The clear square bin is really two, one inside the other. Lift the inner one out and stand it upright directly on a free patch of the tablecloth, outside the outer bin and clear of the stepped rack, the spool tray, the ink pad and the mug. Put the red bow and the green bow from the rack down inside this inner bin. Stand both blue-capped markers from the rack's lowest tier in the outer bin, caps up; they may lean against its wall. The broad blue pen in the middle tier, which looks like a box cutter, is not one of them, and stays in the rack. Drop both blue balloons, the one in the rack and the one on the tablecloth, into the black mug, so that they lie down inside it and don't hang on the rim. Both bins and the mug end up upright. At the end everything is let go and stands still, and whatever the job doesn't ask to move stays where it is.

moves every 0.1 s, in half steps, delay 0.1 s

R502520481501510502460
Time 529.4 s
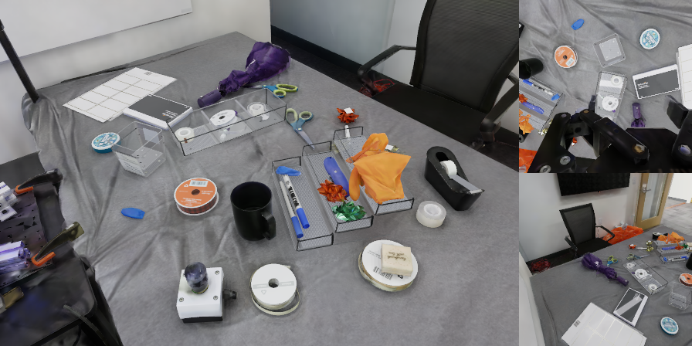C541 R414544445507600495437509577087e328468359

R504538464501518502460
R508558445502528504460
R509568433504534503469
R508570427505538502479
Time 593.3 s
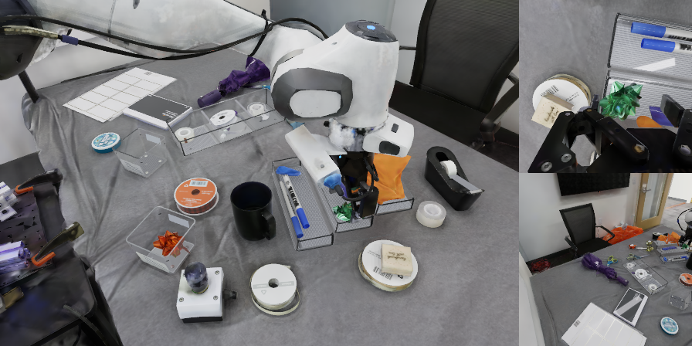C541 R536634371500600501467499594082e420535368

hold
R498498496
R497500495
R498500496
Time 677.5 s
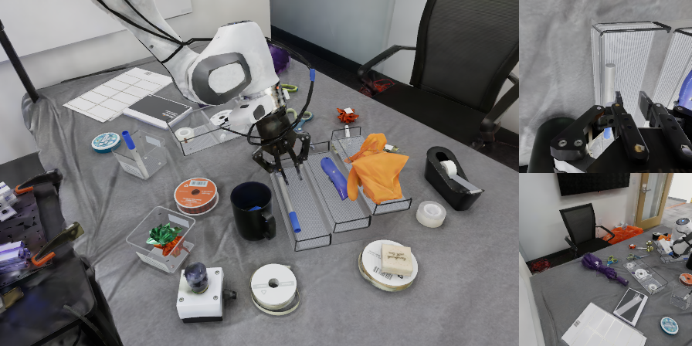C541 R513640400530592474595474518028e402512401

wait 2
R498502501497500508494
R496504502496500513494
R494506501495500525500
R496506502495502534500
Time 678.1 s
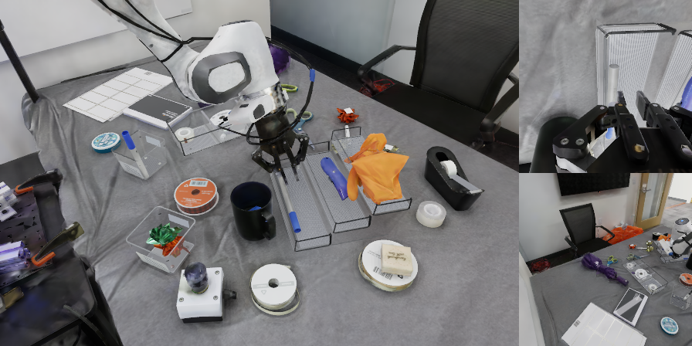C541 R511641400526593473596479520022e403511400

R503506501495502534500
R509508500495502530500
R513512500497502520500
R515520499496502511500
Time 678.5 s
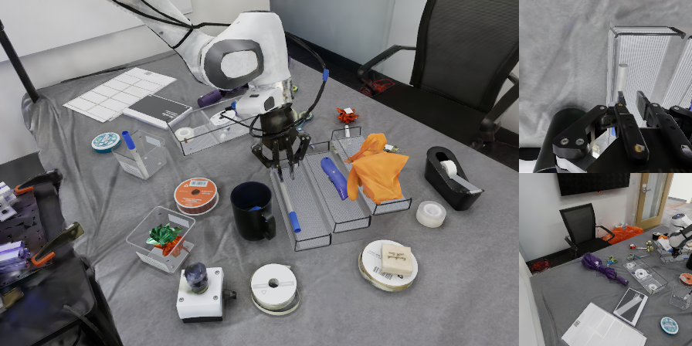C541 R510639401512595472598494520022e404512398

R508526498496502506500
R501528497
R501524497
R503520496
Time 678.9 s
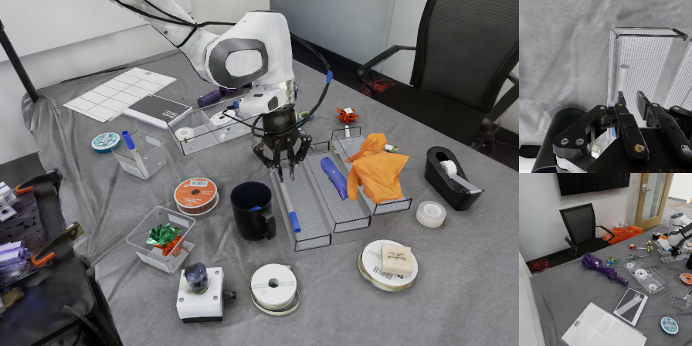C541 R509640401510595471598495520022e405513398

R504516496
R506516495
R505520493
R506526490
R510530488
R511530486
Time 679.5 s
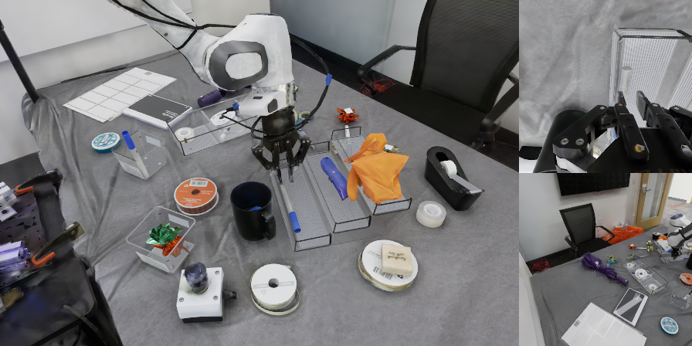C541 R509642401510595471598496520022e406514398

R511530481
R511530477
R511528472499502498500
R510528470
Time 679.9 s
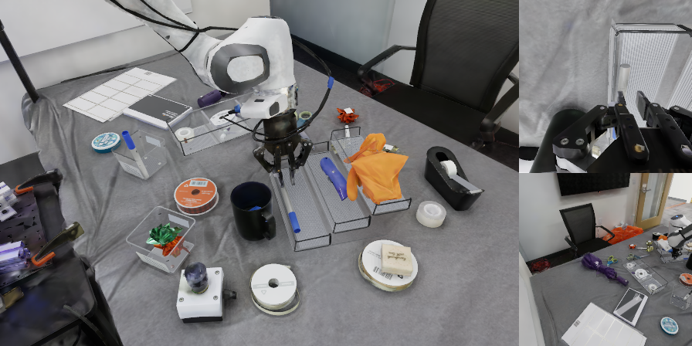C541 R510643398510595471598496519022e406515397

R511526477
R512522478500500496500
R512520478500500491500
R512518483500500491500
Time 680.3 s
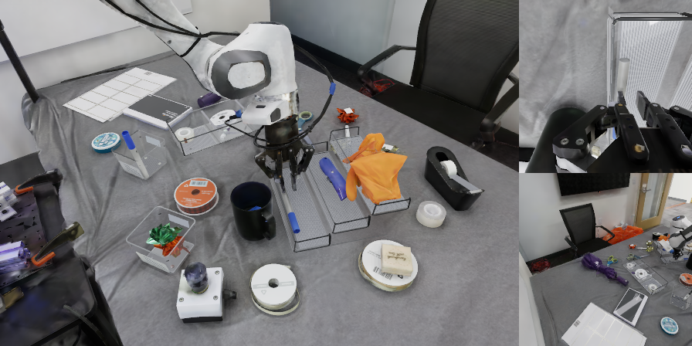C541 R511644396511595471598495519022e407516396

R512518478502500486500
R510520475501500484500
R505520475500502487500
R497520477498502492500
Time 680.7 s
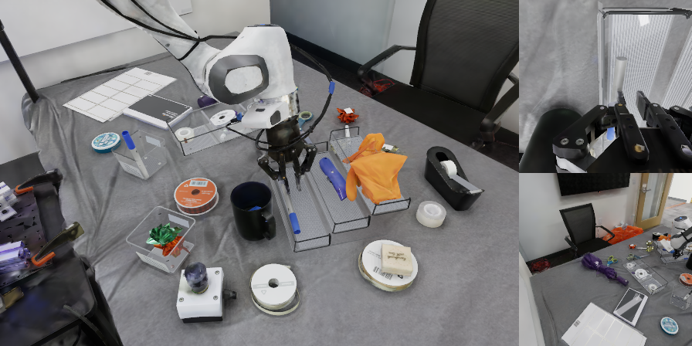C541 R513644395517595473597488520022e407515396

R495522480497504495500
R495522480496504497500
R495522480496504497500
R495522480496504497500
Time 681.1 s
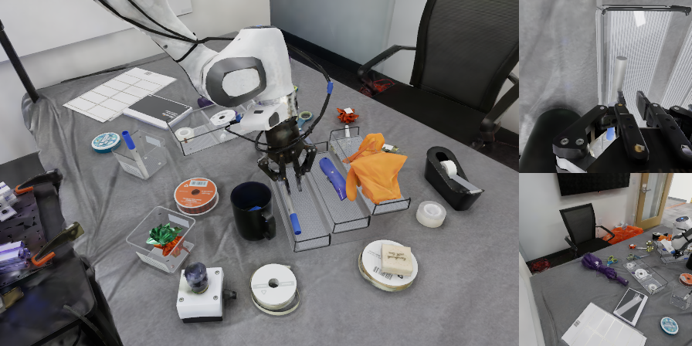C541 R514644395518595474597487520022e407514396

R495522480496504497500
R495522480496504497500
R495522480496504497500
R496512488496504497500
R499502498496504497500
R500490500496504497500
R500480500
R500480500
R499482498496504497500
R493488504495504503500
R485494510495504507500
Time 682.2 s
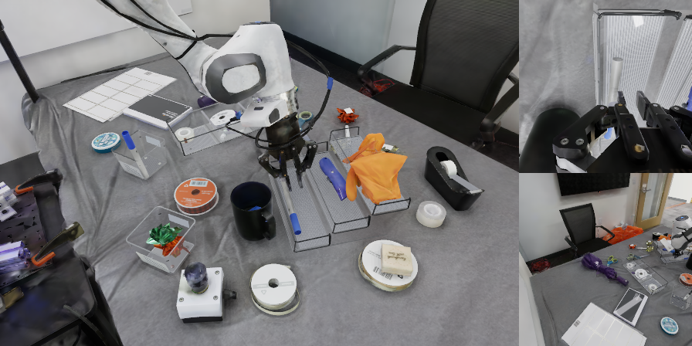C541 R514642397519595474597486521022e406514396

R481496516494504510500
R484496522494504510500
R488496522496504509500
R494496514496504506500
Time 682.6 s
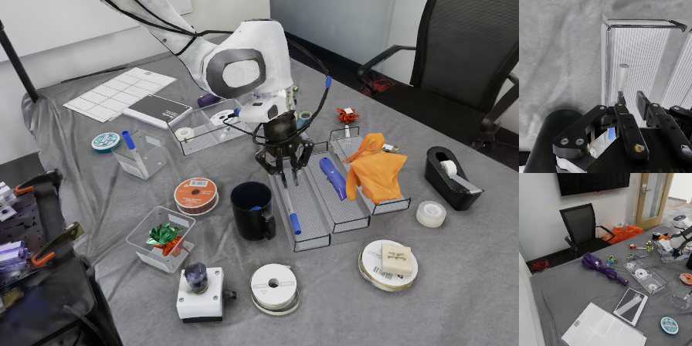C541 R511642399514595473597491521022e406514397

R495498512496504506500
R494500510496504506500
R493502513495504507500
R496502513496504506500
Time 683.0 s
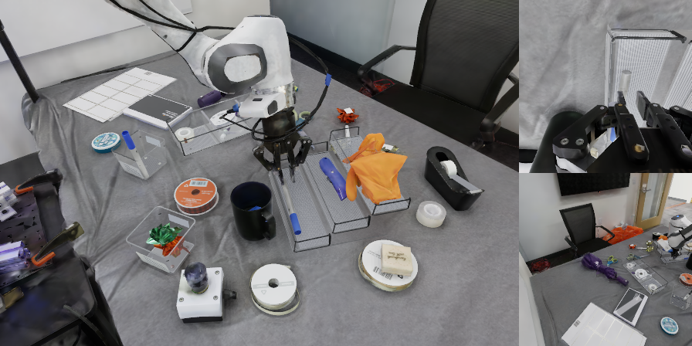C541 R509642401511595472598494521022e406514398

R500502509496504504500
R503502505
R505504502
R504506500
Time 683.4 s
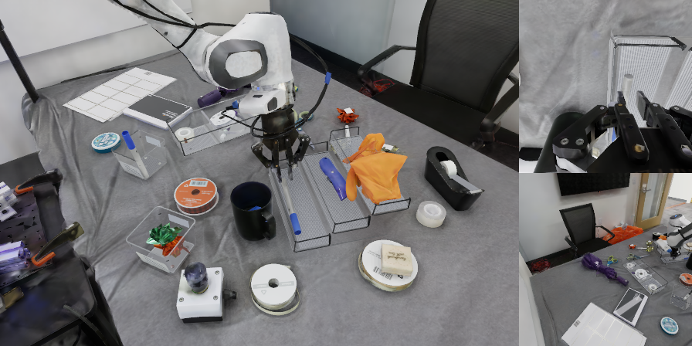C541 R509641402510595471598496521022e405514398

R506506499
R506506499
R507506501
R507506501
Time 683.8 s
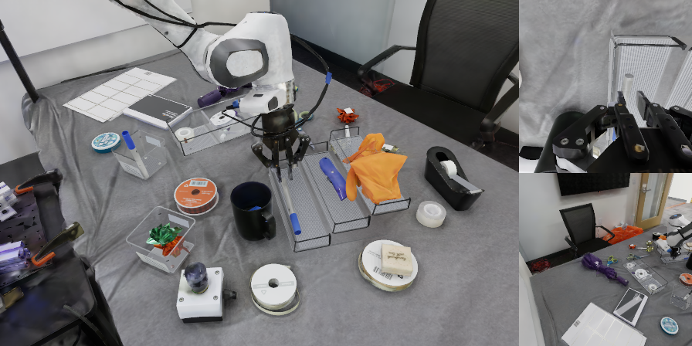C541 R509641403509595471598497520022e406515398

R504506500
R504504498
hold
hold
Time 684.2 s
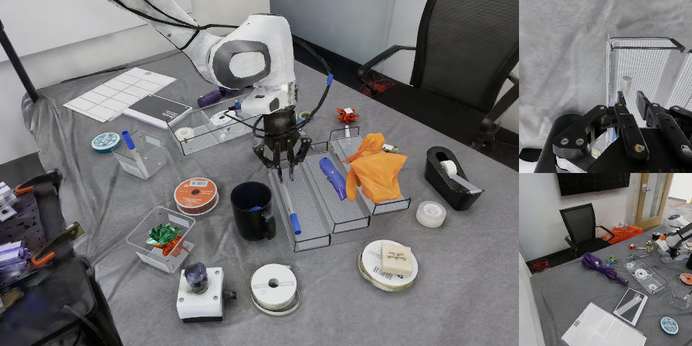C541 R509643403509595470598497519022e406516399

R501496497
R499496498
hold
hold
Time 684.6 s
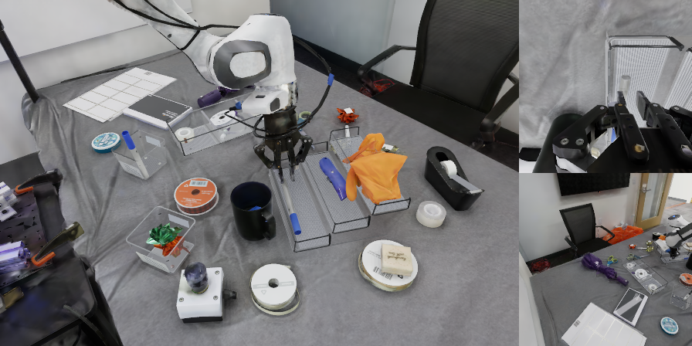C541 R510642403509595470598497519022e406516399

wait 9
R495500498
R493502499
R493502499
R493502499
R496506497
R500510496
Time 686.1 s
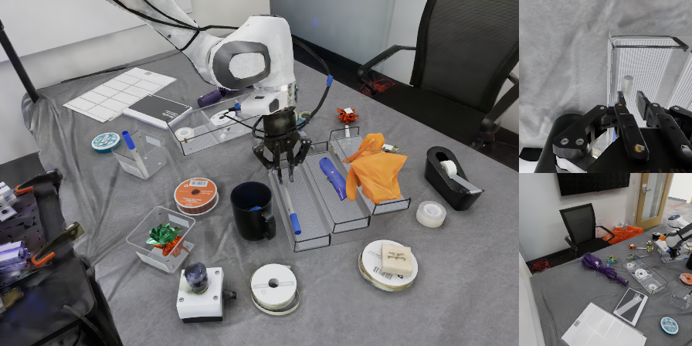C541 R509643402509595469598497519022e406516399

R501508497
R502514495
R503520492
R503520492
R504524489
R505530488
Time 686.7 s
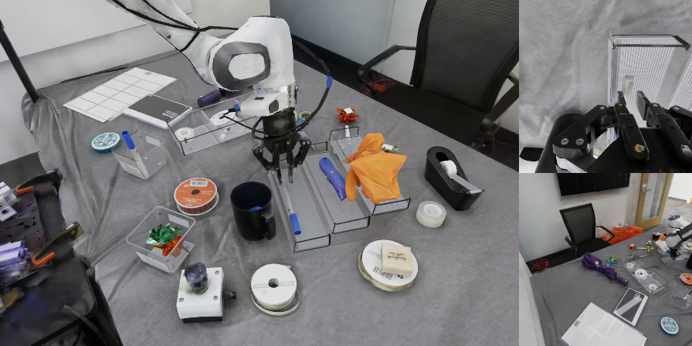C541 R509643402508595469598498519022e406516399

R506528490
R507526492
R509522495
R510518497
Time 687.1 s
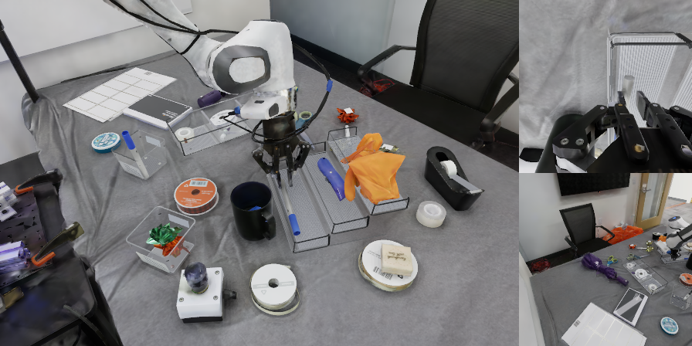C541 R508645400508595469598498519022e407517399

R509516500
R510514502
R508510503
R507504505
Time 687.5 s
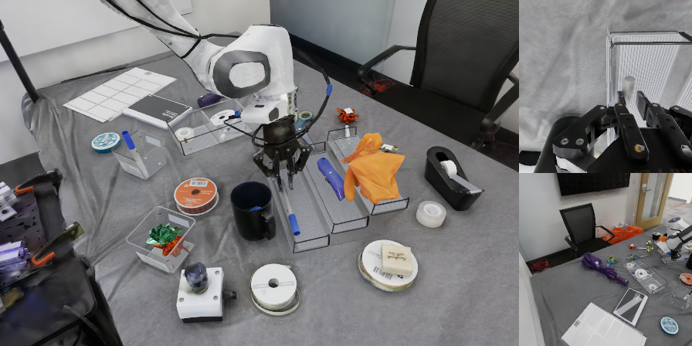C541 R509647399509595469598497519022e407518399

R505500506
R505498506502498499477
R504498504502498499477
R502498504502498499481
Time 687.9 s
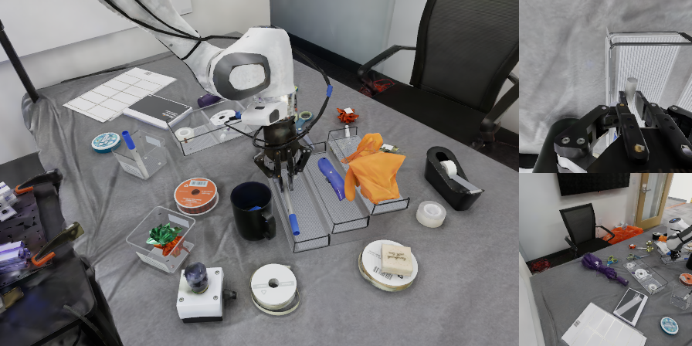C541 R510647400510595470598496519013e407518398

R500498500501500502487
R499498498501500502487
R499498498499500503487
hold
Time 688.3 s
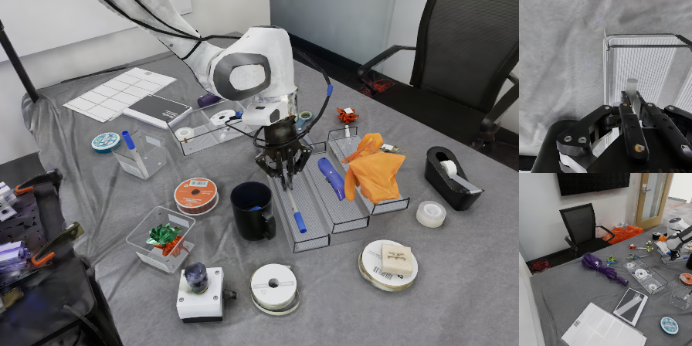C541 R510647400510595471598496519012e408518398

hold
hold
R496500500
hold
hold
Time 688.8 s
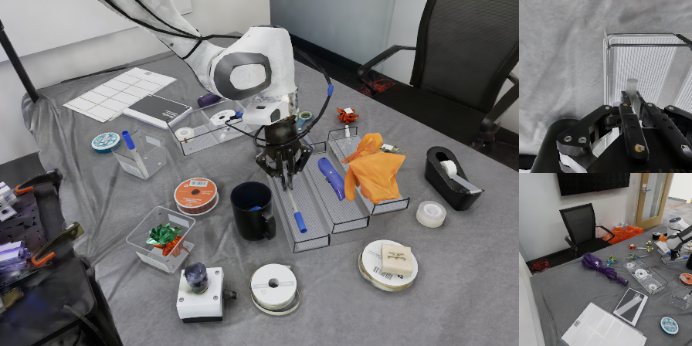C541 R510647400509595470598497519012e408518398

hold
hold
hold
hold
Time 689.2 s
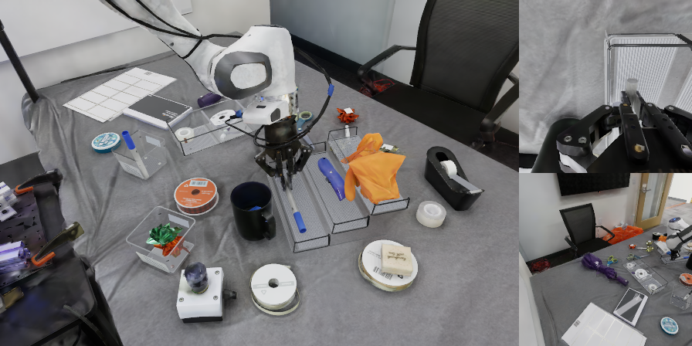C541 R510647400509595470598497519012e407518398

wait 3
R500474500
R500450500
R487416513
R473388527
R452406547
R431436559
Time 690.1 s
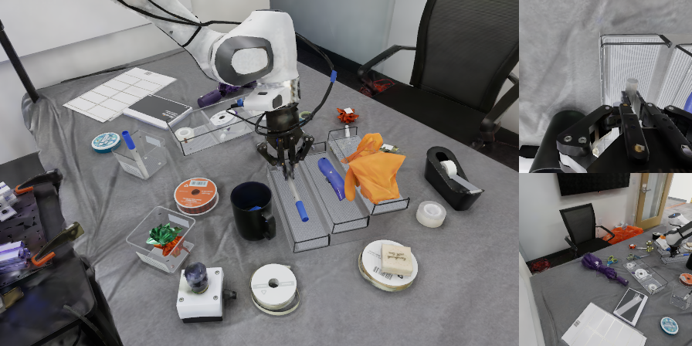C541 R510636405509595471598497520012e405514399

R415468563496498502490
R430488538
R431496537
R435492535496502500490
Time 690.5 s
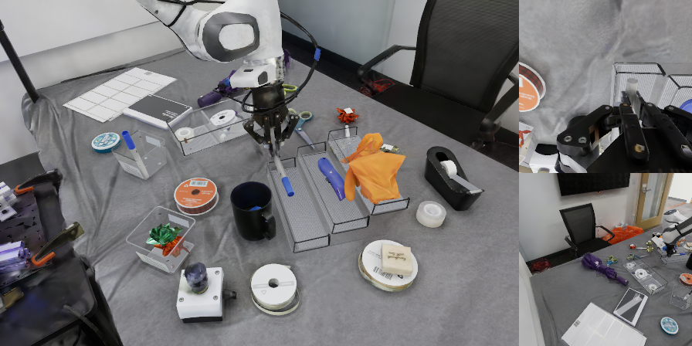C541 R501634416508595471598499522012e400509402

R430488544
R444484531
R440484537
R438486541497502499490
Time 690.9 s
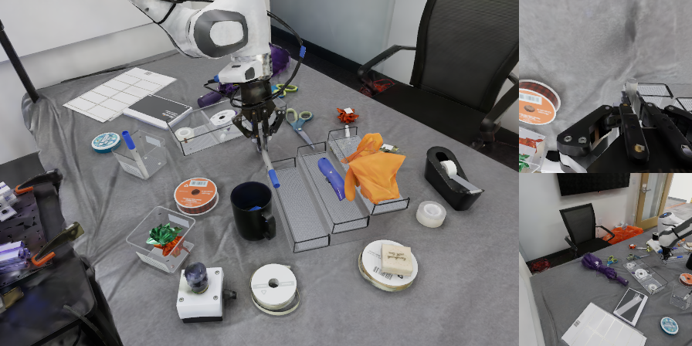C541 R495635424507595471598499522012e397508406

R431488550
R444486535
R452508524
R462524510497504499490
